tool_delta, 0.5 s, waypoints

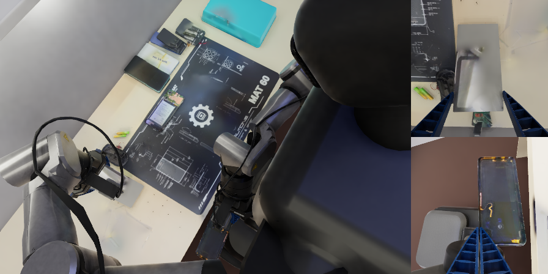R 88 840 -24, 1 80 -60, -87 31 40, 2. L -320 762 101, 4 100 -1, -47 1 -88, 79. Camera 855, 0 96 28, 100 0 0

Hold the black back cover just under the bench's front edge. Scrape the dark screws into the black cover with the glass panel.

R489526527492499496498 L500501501500500500459
